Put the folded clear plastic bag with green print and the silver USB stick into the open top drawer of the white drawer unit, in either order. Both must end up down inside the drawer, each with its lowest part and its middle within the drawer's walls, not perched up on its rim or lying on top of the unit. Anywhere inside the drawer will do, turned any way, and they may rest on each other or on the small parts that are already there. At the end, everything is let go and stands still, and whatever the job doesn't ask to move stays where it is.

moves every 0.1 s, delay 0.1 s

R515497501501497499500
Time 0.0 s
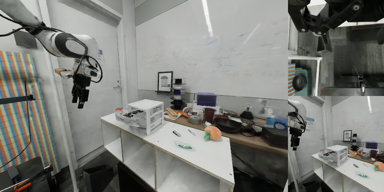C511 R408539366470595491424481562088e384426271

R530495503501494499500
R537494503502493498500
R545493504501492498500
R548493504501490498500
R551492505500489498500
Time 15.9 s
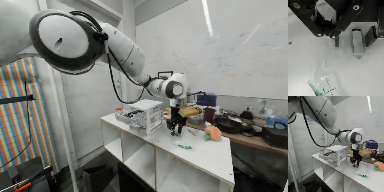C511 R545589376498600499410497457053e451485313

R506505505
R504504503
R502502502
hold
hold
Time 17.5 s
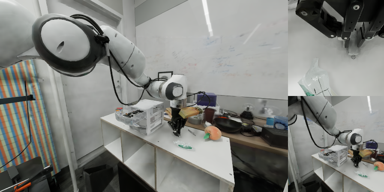C511 R546590377500600500410500456016e451486314

R498500500500500501484
R499500500500500501484
R499500500499500501484
hold
hold
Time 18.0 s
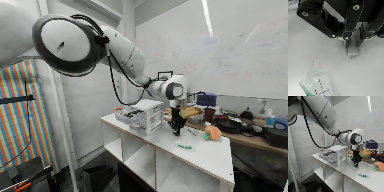C511 R546590377499600500410499457016e451487314

hold
hold
hold
hold
hold
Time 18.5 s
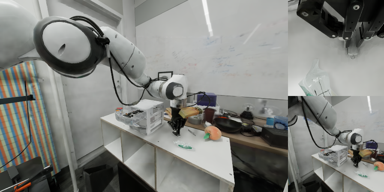C511 R546590377499600499410499457016e450485313

hold
R495486494
R490473489
R480452482501499499490
R470435475501497499490
R458424471503494497490
R462441474503494497490
R455443472503491496490
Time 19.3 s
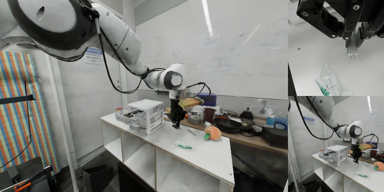C511 R543571374501600501411502455017e445470310

R447446472504488495490
R440443473505486494490
R448456478504489495490
R441455480504489494490
R435455481505487493490
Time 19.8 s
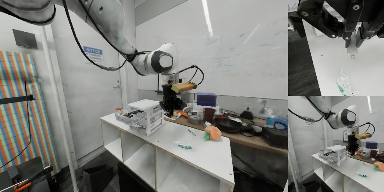C511 R530553368505600505416507446017e432449301

R433461485505487493490
R432466487505488493490
R434471490504489493490
R447480491504491494490
R448487495504491494490
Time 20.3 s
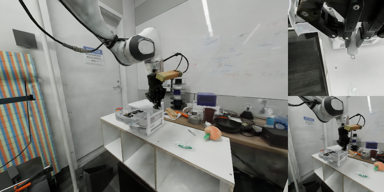C511 R512541366509599510423514437017e417436292

R448491499504490493490
R444494503504490493490
R451495503504491494490
R451499505504492494490
R453503507504492494490
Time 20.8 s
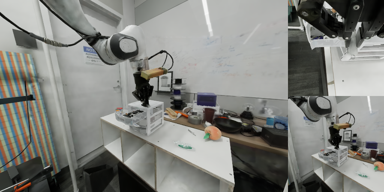C511 R497540369513598514430519431017e407431287

R455506509504492494490
R457507509504493495490
R468504504503495495490
R474504503503497496490
R479503502503499496490
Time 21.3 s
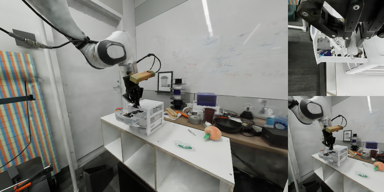C511 R486543374514598517435522427017e403430286

R480504503502499497490
R481503503502499497490
R482503503502499497490
R484502502502499496490
R485503502502499496490
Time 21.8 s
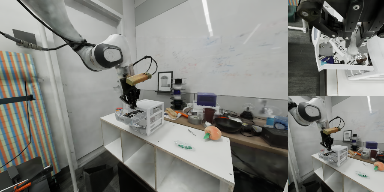C511 R482545376514597518435522427017e402429286

R486503502502499496490
R487503501501499496490
R489501500501499497490
R491500499501499496490
R493499498501499496490
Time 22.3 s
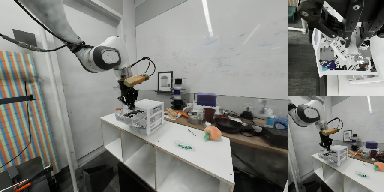C511 R480546377514597518435523428017e402429286

R494499498501499496490
R494500497501499496490
R494500497501499496490
R493499497501499497490
R494498496
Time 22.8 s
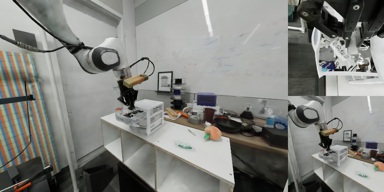C511 R479547377516597519436525427017e401429286

R497496496
R500496496
R502497497
R502499499
R502501500
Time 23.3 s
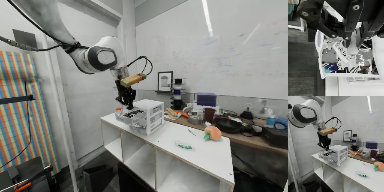C511 R478546376517597520436526428017e399429284

R501502501
R501502501
R500502502
R501502502
R501502502
R501502501
R501502501
R501502501
R501501501
hold
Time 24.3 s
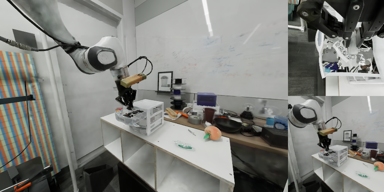C511 R478546376517597519436526428017e400429285

R501499502
R501499502
R502499502
R504509503
R506518504
R507520503
R507522504
R507519504
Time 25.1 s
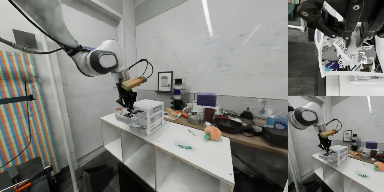C511 R479551376516597519436525427017e402430287

R507516505
R506513504
R506510503
R505509503
R505509503
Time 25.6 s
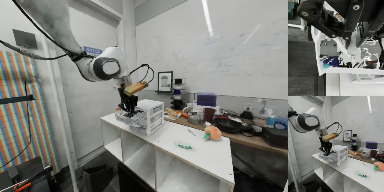C511 R480556378516597519436525427017e406431290

R505509503
R505508502
R504506501
R504503501
R503501501
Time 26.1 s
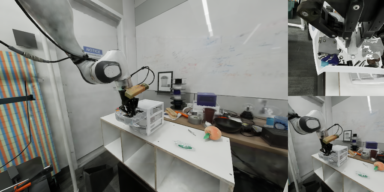C511 R480559378516597519437525427017e408432291

R503500500
R503500500
R503500500
R502500500
hold
hold
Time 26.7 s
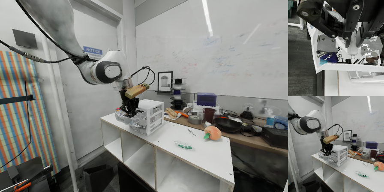C511 R482559378517597519436526427017e408432291

hold
hold
hold
hold
hold
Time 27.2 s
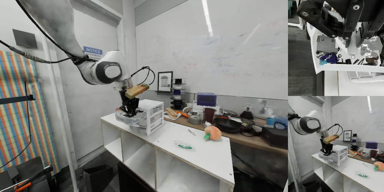C511 R481559378517597519436526427017e408432291

hold
hold
R500500499500499500514
R500500499500499500510
R500500500500499500510
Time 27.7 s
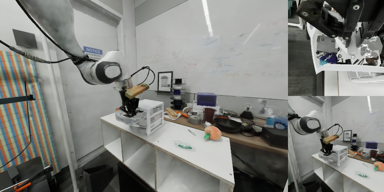C511 R481559378517597519436526427024e408432292

hold
hold
hold
hold
hold
hold
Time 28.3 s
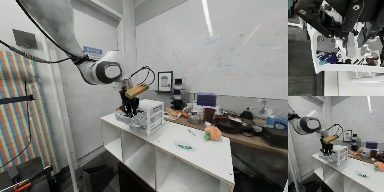C511 R481559378517597519437526427026e408432291

hold
hold
R499482495
R498465491
R508448481499499501500
R517437471497498502500
